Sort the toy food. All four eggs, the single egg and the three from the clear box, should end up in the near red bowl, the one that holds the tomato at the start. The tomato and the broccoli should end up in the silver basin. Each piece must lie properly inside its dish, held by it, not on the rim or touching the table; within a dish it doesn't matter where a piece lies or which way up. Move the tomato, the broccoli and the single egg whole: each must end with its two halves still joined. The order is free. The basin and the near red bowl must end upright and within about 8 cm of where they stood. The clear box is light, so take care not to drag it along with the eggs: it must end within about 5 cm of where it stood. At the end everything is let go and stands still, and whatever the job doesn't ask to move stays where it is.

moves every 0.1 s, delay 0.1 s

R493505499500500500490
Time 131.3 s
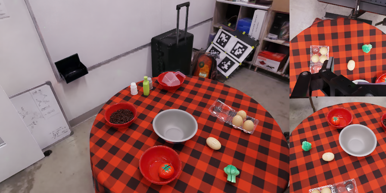C538 R607569381511597479439490421082e646479287

R487511499500500500490
R476520496501500501493
R467528494
R462533492502501501500
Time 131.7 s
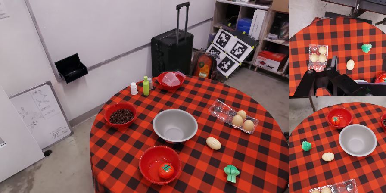C538 R604571380511597480440490420072e645479287

R460535491
R460535491502502501500
R461534491502502501500
R462534491502502501500
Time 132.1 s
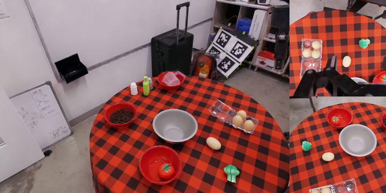C538 R593581377510598481441491420073e642479289

R462533491502503502500
R462533491502503502500
R462534491503503502500
R461534491503502502500
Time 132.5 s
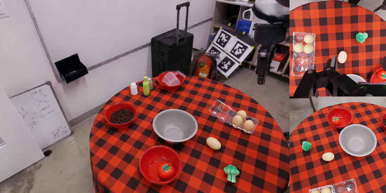C538 R582592374509598484441492420073e638479293

R461534490502502501500
R461534490502502501500
R461534491502502502500
R461535491502502502500
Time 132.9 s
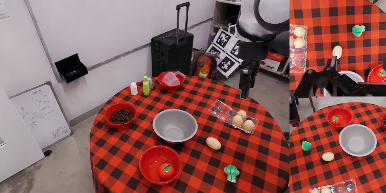C538 R571602371508599486441494419073e632480296

R462535491502503502500
R462535491503503502500
R461535491503502502500
R461535491502502501500
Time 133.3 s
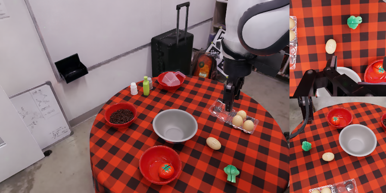C538 R561611368506599489441495419073e625482300

R461535491502502501500
R460535492502503502500
R458534493502503502500
R457534494502503502500
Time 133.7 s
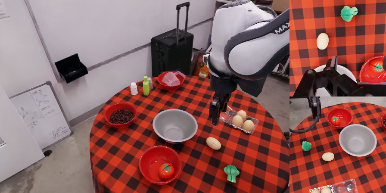C538 R552621364505600492441496419073e618485304

R457534494502502501500
R457535494502502501500
R456536495502502502500
R456536495502502502500
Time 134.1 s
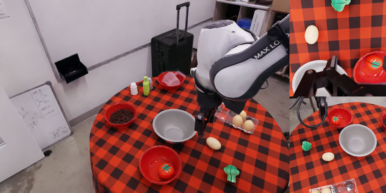C538 R541631361503600494441497419073e609489308

R457536495502502502500
R457536495502502501500
R457536495503502501500
R456536495503502501500
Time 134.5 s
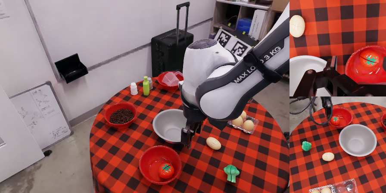C538 R531640358502600496441498420073e600495311

R457537495503502501500
R468528499
R470526501
R473524502
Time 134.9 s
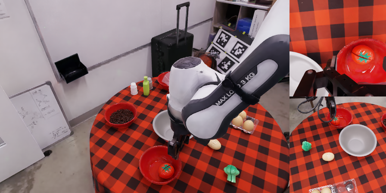C538 R523648355501600497440498420073e592501313

R473522502
R478517501
R481517501502501501500
R483515501
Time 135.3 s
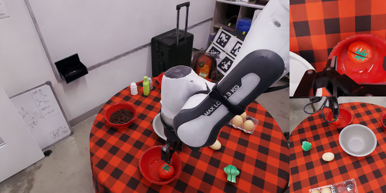C538 R517654354501600497440499420073e587506314

R485514500
R486513500
R487512500
R487511501
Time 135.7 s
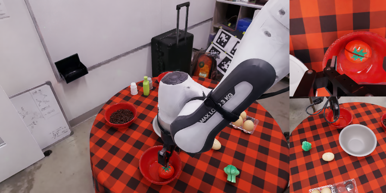C538 R515657354501600498440499420073e585509314

R487511501
R488511501
R489508501
R491506501
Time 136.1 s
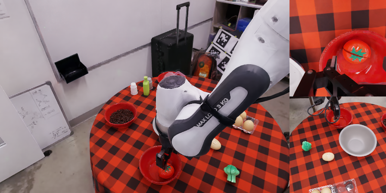C538 R514660353501600498440499420073e584511315

R492504502
R492503502
R493502502
R493502502
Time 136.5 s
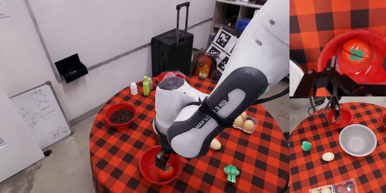C538 R513660353501600498440499420073e583511315

R494502501
R496502501
R498502501
hold
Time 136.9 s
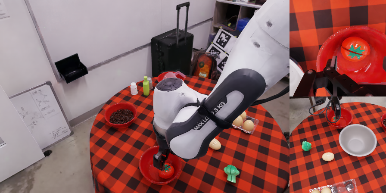C538 R512661353500600499439499421073e582512315

hold
hold
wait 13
R498506501501497500500
R495513501501495500500
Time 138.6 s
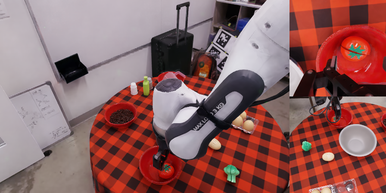C538 R512661354500600499439500420073e582513315

R494521501501492500500
R494528501500490500500
R494532501500491500500
R494532500499493501500
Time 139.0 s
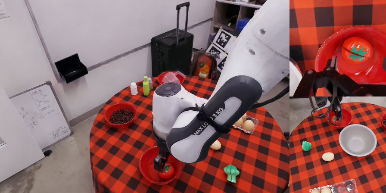C538 R512666354501600500444501417073e580516316

R494530500499495501500
R495527499499497501500
R495520500
R495514500
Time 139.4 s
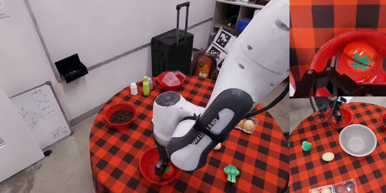C538 R512673354501600500446501416073e578520317

R495509500
R495506500
R495504500
R496504500
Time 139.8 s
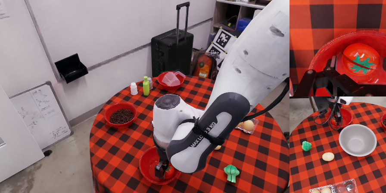C538 R512674354501600501446501416073e577522318

R496504499
R496504499
R497504499499498501460
R498503500499499501460
R499501500500500500460
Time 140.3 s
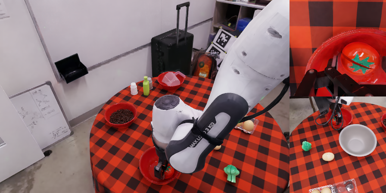C538 R511675354500600500448500415066e577522318

R500500500500500500460
R501501499500500500460
R501501499500500500460
R501501499500500500460
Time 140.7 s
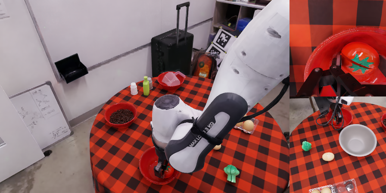C538 R510675354500600500448500414059e577522318

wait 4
R503495498
R504489497
R504475499
R503462500
R505451506
R509444511
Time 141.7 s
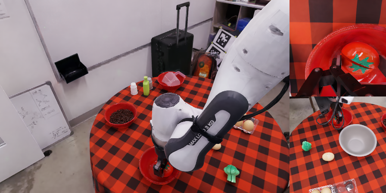C538 R509671355498600501448499414059e578520318

R515446519
R520450526499501497490
R520463519499501497490
R517475510499500497490
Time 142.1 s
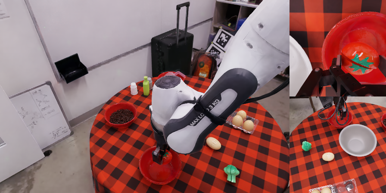C538 R509660361497600501448500415059e582515318

R514484500498500497490
R511488495498500497490
R510489494498500497490
R509488495499500497490
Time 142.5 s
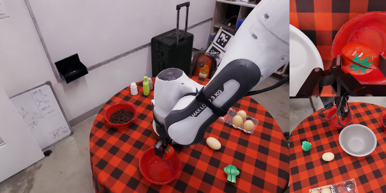C538 R511658363498600501448500415059e584513319

R507488496
R505490497
R503494498
R502498499
